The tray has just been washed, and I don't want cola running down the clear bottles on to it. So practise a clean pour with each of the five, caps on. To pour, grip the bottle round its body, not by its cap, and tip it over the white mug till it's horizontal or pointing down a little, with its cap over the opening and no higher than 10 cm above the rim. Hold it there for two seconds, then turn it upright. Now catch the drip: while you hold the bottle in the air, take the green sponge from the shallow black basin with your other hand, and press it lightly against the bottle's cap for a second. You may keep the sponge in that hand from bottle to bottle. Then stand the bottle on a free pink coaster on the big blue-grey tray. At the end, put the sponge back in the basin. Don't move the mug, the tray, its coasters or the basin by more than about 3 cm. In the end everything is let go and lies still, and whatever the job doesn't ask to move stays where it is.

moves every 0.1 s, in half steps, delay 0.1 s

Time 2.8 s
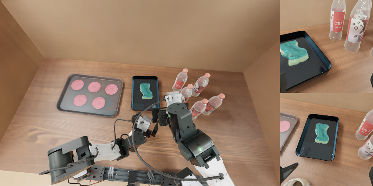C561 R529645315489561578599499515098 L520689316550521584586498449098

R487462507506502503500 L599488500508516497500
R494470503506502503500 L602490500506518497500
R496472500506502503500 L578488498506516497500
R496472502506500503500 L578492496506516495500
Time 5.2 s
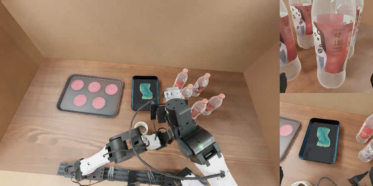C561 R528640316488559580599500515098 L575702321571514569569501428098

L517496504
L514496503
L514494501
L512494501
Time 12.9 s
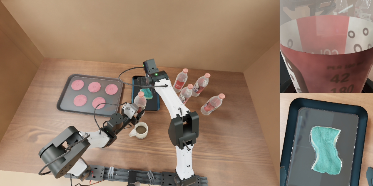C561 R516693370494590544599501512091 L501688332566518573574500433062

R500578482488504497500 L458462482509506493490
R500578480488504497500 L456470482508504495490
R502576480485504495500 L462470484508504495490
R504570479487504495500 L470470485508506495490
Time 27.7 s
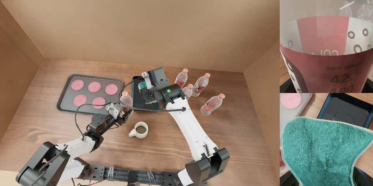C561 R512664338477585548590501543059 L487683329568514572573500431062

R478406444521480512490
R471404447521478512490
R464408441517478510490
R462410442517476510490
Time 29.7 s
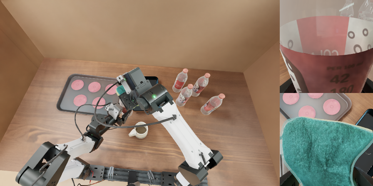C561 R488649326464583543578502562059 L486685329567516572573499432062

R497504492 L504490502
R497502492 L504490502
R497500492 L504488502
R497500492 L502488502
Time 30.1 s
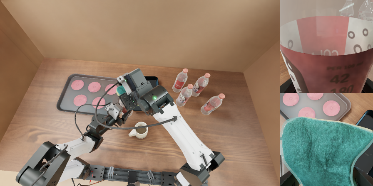C561 R488649326463582544578502562059 L486685329567516572573499432062

R497500492 L502490502
R497500492 L502490502
R497500492 L502490502
R497502492 L502492502
R497502492 L502492502
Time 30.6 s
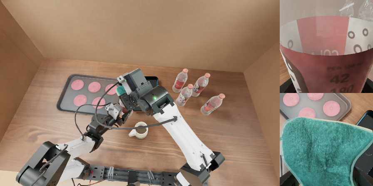C561 R488649326463582544578502562059 L486685329567515572573499432062

R497502492 L502492502
R497502492 L502492502
R497502492 L502492502
R497502494 L502492502
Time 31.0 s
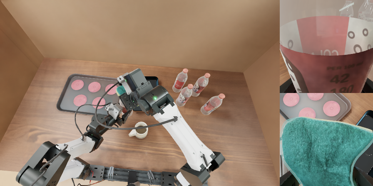C561 R488649326463582544578502562059 L487685329567515572573499432062

R497502494 L502494502
R497502494 L502492502
R497502494 L502494502
R497502494 L502494502
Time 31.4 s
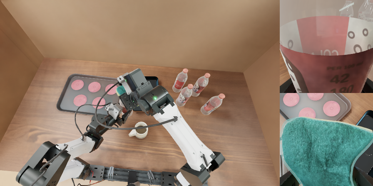C561 R488649326463582544578502562059 L487685329567515572573499432062

R497502494 L502494502
R497502494 L502494502
R497502494 L502494502
R497496494 L481496514502494498490
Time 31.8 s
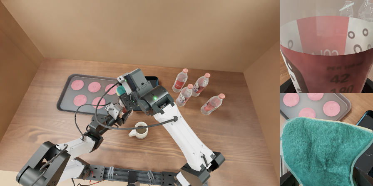C561 R488649326463582544578502562059 L487684329568515572573499432062

R495490494 L461500528502486498490
R497482494 L440504540502480500490
R500476500 L421514552498472500490
R502478504502504498490 L409530555492468501490
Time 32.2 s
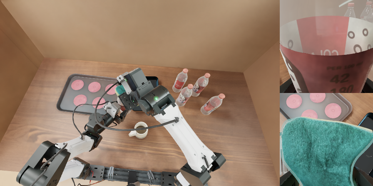C561 R488646325462581544578503563059 L481680334565509576576503435062

R501482506 L428540541486474499490
R507476505504504500490 L426550540482472500490
R511466507506506501490 L420556542480470500490
R509452513511506505490 L408566545478468500490
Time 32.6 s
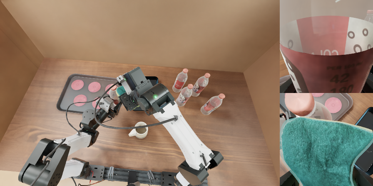C561 R489649324465585540578503563059 L471675342556502583583506444062

R505440514515506509490 L428584527470474501490
R510434515517506510490 L430590525470476501490
R514436517517508510490 L425586530472474499490
R518436516517508510490 L409588539470468499490
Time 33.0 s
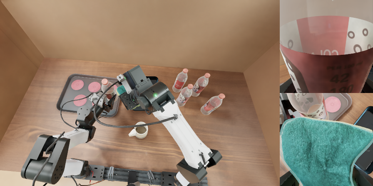C561 R490646325465584541579502562059 L461677349546501589588506454062

R513440513517508510490 L430586525470474499490
R515438513517508510490 L430584523472474497490
R519434512519508510490 L420588528472470497490
R523428514519510512490 L405592536469466495490
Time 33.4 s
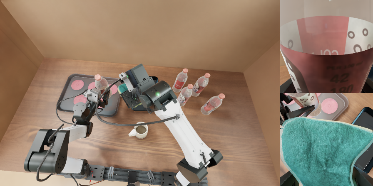C561 R491645326466584543580502560059 L451678355538502593592506462062

R519430510519508512490 L424588524471472495490
R519424508521508512490 L424586522471470495490
R521422508521508512490 L418588526471468493490
R525418510523510514490 L403590534471462493490
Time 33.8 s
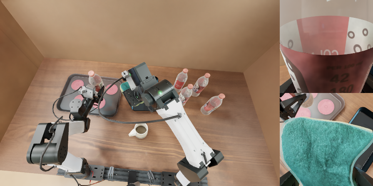C561 R493644328466583544581502558059 L442679362529502596595506471062

R523420506523508514490 L418590522471466493490
R524418504523508514490 L418592520471466493490
R526414503523508514490 L412590525473466491490
R530412503526510516490 L399594532473462491490
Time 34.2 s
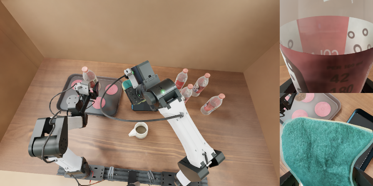C561 R496643330467582546583502556059 L432680369519501598598506481062

R524414502525508514490 L415594519471466491490
R522414496525506514490 L417594516471466489490
R522420496523506512490 L414594521473466489490
R522424498521506512490 L415600519471466489490
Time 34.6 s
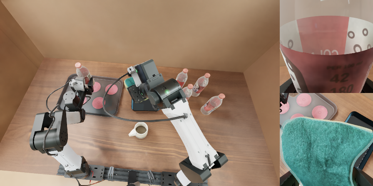C561 R498640331466580550584502554059 L421679376508500600599506492062

R518428496521506512490 L411606517469464487490
R514428495521504512490 L407606519469462487490
R511430493519504512490 L398604526471460487490
R513434491519504510490 L415604513471466487490
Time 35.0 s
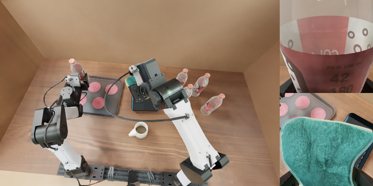C561 R499640332466579551585502553059 L411681383497500600600505503062

R511434493517504510490 L415612511473466487490
R511442493517504508490 L415618513473466487490
R508456497513502507490 L411622515470464485490
R504478500506502503490 L428616501470468485490
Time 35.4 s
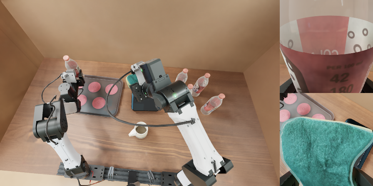C561 R500632330464574557585501553059 L401684389487501599599504513062

R500494504 L439618494473472487490
R498502504 L447622491475474486490
R496502504 L449630491473476487490
R496504502 L450626485473478487490
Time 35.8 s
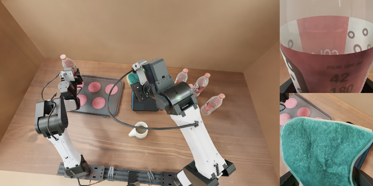C561 R500631330464573558585501552059 L396688392481502598598504519062

R496506502 L458616480475480486490
R496508502 L466610477477482488490
R496508502 L472612477475482486490
R496508502 L473616475475484486490
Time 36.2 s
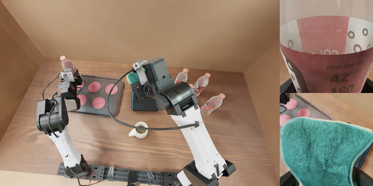C561 R500630330463573558585501552059 L394691393479501598598503521062

R498508502 L473616475475484486490
R498508502 L473616475475484486490
R498508502 L473610475475484486490
R498508502 L473602475475484488490
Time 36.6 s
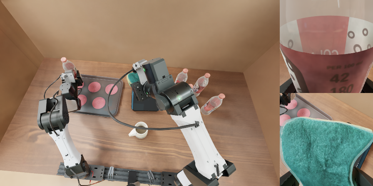C561 R500630330464573558585501552058 L394694393479502598598503521062

R498506502 L473596475475484488490
R498504500 L475596474475484488490
L475598472475484488490
L475598472475486488490
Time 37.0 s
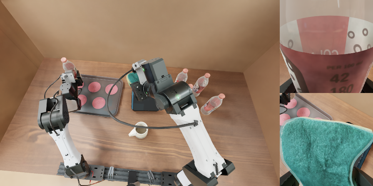C561 R500631331464573558585501552058 L393694393478502597597503522062

L479590474477488488490
L485568475481490492490
L494540482489494495490
L501516492496498496490
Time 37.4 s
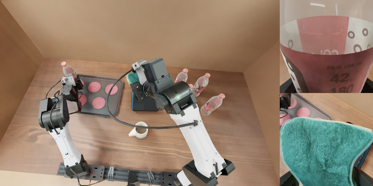C561 R500631331464573558585501552058 L390705390472512595596501528062

L502506496
L504504498
L504504498
L504504498
L504504498
L504504498
L504504498
L504504498
L504504500
L502504500
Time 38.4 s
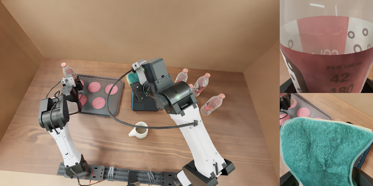C561 R500631331464573558585501552058 L390705389472512595596501528062

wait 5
L502502500498500500537
L502502500498500500537
L500494502502500502522
L499482506506500503500
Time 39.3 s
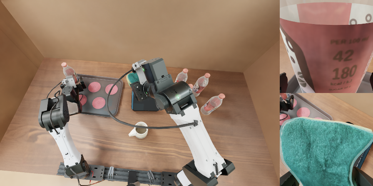C561 R500631331464573558585501552058 L391708388472516595596500528097

L497484506
L499484506
L504482483
L512480461
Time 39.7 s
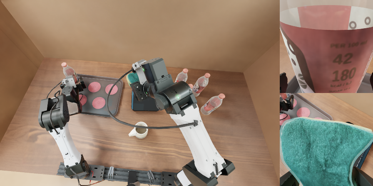C561 R500631331464573558585501552058 L391706388472514595596500528097

L524484435500502502500
L533470426500504502500
L532460436504504504500
L545460447504510504500
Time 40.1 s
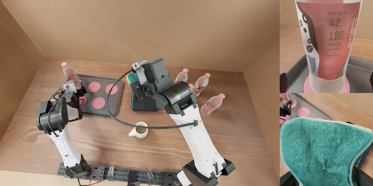C561 R500631331464573558585501552058 L394706376472515595596500528097

L559470450502516502500
L560476462502518502500
L574474472502522504500
L582478478502526504500
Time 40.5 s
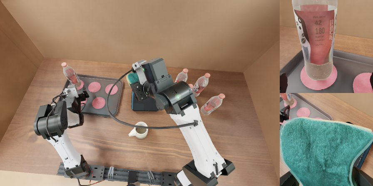C561 R500631331464573558585501552058 L402704369478516596597500522097

L588478479502528504500
L593478485504530504500
L595480486504530504500
L599482488502532504500
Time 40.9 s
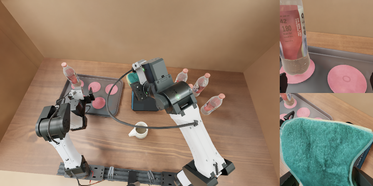C561 R500631331464573558585501552058 L416703367492516598600499509097

L573482491502526504500
L571480491502526504500
L579484488502528504500
L597486484502532504500
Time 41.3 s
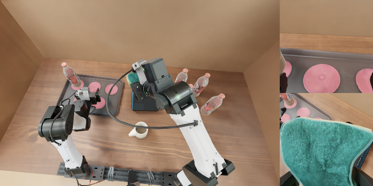C561 R500631331464573558585501552058 L428702366504515599600498496097

L575490486500526504500
L575488486502526504500
L579486486502526504500
L595488482502532504500
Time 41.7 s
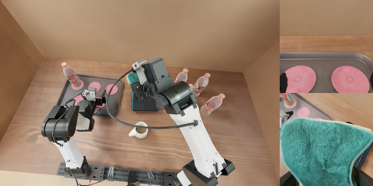C561 R500631331464573558585501552058 L440702365517515597598498483097

L573488485502524504500
L571490485502524504500
L579490484502526504500
L593490483502532504500
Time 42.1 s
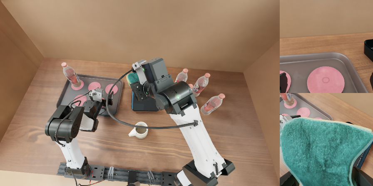C561 R500631331464573558585501552058 L453702363529515594596498471097

L573488487502526504500
L571484491504526504500
L580480492506526503500
L596478492508532503500
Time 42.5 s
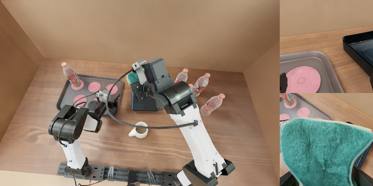C561 R500631331464573558585501552058 L464702361541516590591498459097

L576480494506526501500
L572486495504524502500
L580490494504526502500
L596490492504532502500
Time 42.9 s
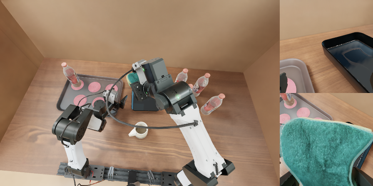C561 R500631331464573558585501552058 L477700360552514584585498447097

L574496493502526504500
L573506491500526504500
L579508490500528504500
L595506488502532504500
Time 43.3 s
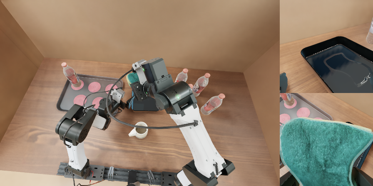C561 R500631331464573558585501552058 L489698359563513577577498437097

L575508488502526504500
L575508488502526504500
L579510488500526504500
L595508486500532504500
